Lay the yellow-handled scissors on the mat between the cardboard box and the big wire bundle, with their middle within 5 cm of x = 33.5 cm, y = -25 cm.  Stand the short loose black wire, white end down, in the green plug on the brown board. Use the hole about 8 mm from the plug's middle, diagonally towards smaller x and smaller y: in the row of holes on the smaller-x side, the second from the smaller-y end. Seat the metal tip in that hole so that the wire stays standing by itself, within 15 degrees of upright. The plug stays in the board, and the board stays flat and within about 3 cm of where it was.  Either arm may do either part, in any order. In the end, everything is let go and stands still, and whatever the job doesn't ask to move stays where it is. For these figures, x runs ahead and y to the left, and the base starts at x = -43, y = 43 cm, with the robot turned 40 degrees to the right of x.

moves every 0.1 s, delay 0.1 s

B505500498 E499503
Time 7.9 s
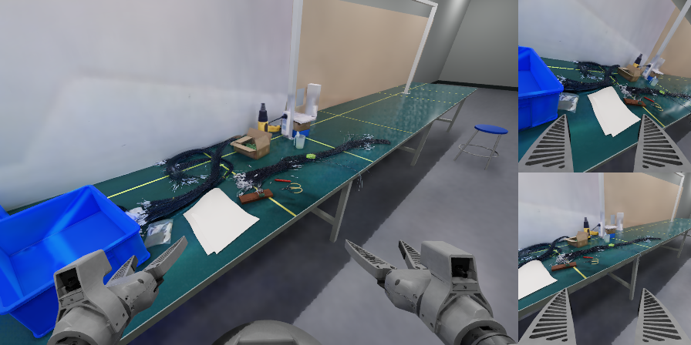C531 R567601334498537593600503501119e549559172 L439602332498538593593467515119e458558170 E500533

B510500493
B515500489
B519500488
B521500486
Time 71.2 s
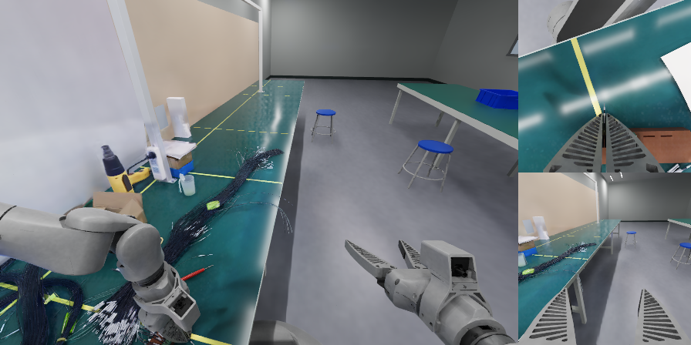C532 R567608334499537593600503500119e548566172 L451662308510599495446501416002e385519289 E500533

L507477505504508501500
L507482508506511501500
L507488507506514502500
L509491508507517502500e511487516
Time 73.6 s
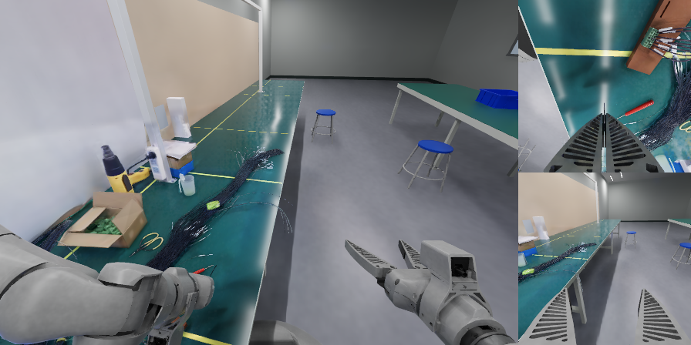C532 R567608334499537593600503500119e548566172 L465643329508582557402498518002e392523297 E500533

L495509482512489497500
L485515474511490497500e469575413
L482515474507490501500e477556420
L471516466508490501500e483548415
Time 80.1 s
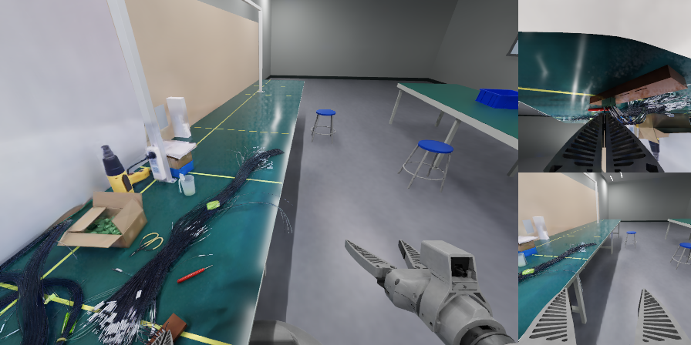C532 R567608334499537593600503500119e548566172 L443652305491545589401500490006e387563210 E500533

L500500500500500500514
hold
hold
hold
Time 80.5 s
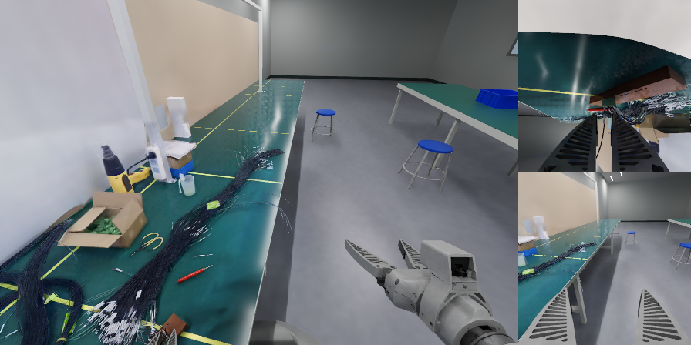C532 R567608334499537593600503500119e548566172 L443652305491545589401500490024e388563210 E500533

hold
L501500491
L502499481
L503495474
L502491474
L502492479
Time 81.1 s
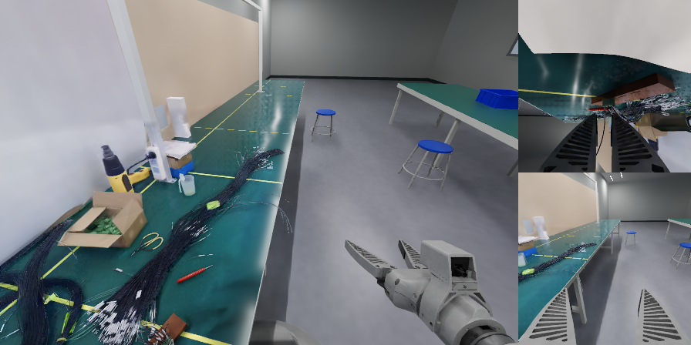C532 R567608334499537593600503500119e548566172 L444651298491544589401500490024e388561207 E500533

L503487476e503487484
L504480471e503481479
L502487478
L500496491
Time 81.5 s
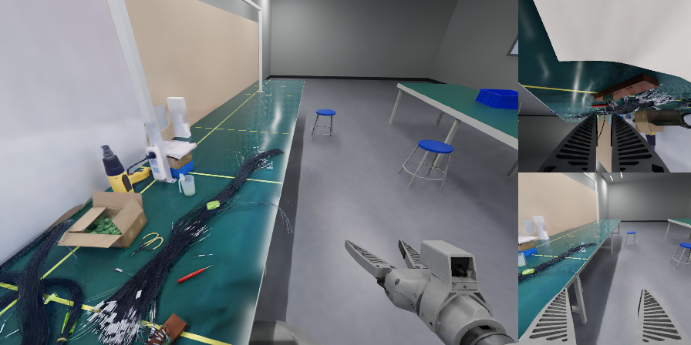C532 R567608334499537593600503500119e548566172 L445646289491545589400500490024e389556202 E500533

L499498500
L500497502
L500497502
L500497501
L500498501
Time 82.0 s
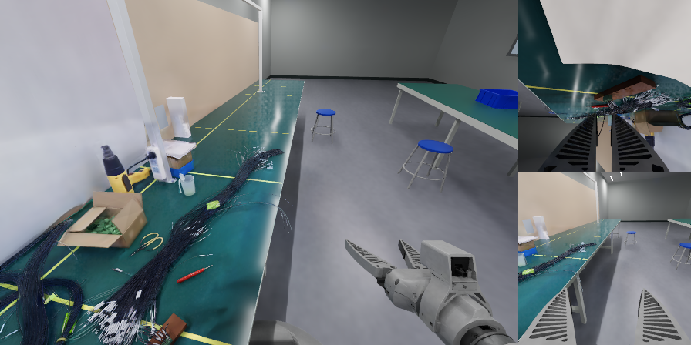C532 R567608334499537593600503500119e548566172 L445645287491545589401500490024e389555201 E500533

hold
hold
hold
hold
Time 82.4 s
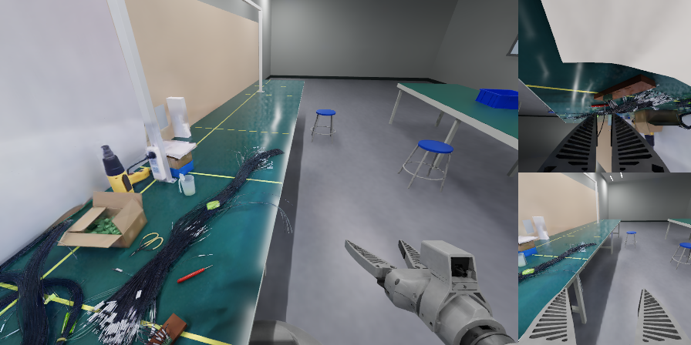C532 R567608334499537593600503500119e548566172 L445645288491545589401500490024e389555201 E500533

hold
hold
hold
hold
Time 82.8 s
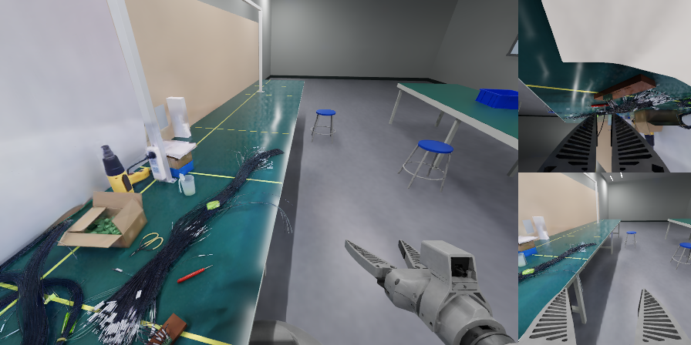C532 R567608334499537593600503500119e548566172 L445645288491545589401500490024e389555201 E500533

hold
hold
hold
hold
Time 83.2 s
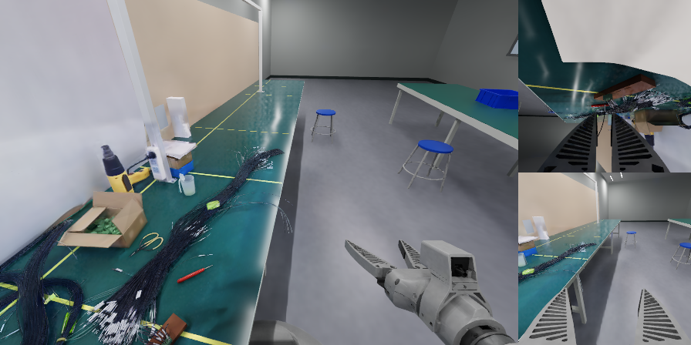C532 R567608334499537593600503500119e548566172 L445645288491545589401500490024e389555201 E500533

done
